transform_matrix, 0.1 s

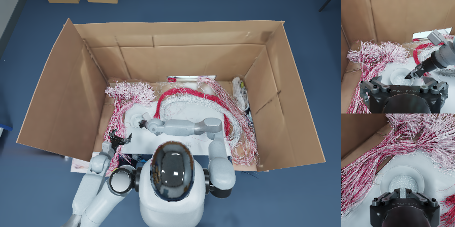R 425 256 57, 35 49 -80, 63 -75 -18, 14. L 305 319 229, 79 -22 -56, -28 -96 -1, 101. Camera -17 3 1393, 36 1 -93, 3 -100 0
right matrix: 0.689 0.633 0.352 0.425 0.444 -0.753 0.486 0.256 0.572 -0.179 -0.800 0.057; gripper: 0.014
left matrix: 0.541 -0.277 0.794 0.305 -0.163 -0.961 -0.225 0.319 0.825 -0.008 -0.565 0.229; gripper: 0.101

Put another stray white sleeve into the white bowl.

right matrix: 0.716 0.614 0.333 0.408 0.450 -0.770 0.451 0.211 0.533 -0.173 -0.828 0.078
